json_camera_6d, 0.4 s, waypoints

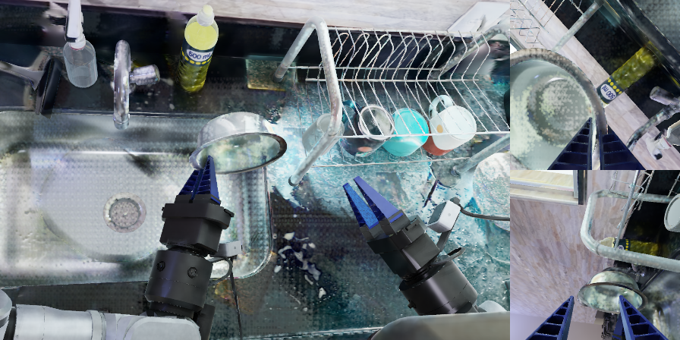R 152 23 758, -54 -83 11, -14 22 96, 49. L -77 -12 810, 21 -90 39, -82 5 57, 9. Camera 1031, 23 -32 -92
{"right": {"position": [0.152, 0.023, 0.758], "rotation": [0.830, -0.504, 0.239, -0.143, 0.223, 0.964], "gripper": 0.049}, "left": {"position": [-0.077, -0.012, 0.810], "rotation": [0.532, 0.441, 0.723, -0.820, 0.054, 0.570], "gripper": 0.009}}

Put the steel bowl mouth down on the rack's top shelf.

{"right": {"position": [0.100, 0.031, 0.719], "rotation": [0.617, -0.532, 0.581, -0.474, 0.337, 0.813], "gripper": 0.048}, "left": {"position": [-0.028, 0.001, 0.780], "rotation": [0.305, 0.434, 0.848, -0.851, -0.275, 0.447], "gripper": 0.000}}
